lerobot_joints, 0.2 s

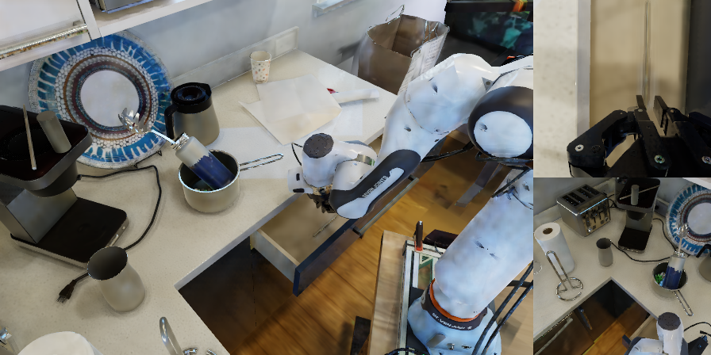R joints -37 -1 9 -154 -36 153 -58, 358 -223 -47, -7 -29 -96, -88 46 -8, 19. Camera 295 501 824, 22 -65 -72, -95 -32 0
{"j1.pos": -36.8, "j2.pos": -1.3, "j3.pos": 8.9, "j4.pos": -153.7, "j5.pos": -36.3, "j6.pos": 152.9, "j7.pos": -57.6, "grip.pos": 22}

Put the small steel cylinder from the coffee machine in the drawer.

{"j1.pos": -33.4, "j2.pos": -14.4, "j3.pos": 8.7, "j4.pos": -154.4, "j5.pos": -20.8, "j6.pos": 142.2, "j7.pos": -71.2, "grip.pos": 21}
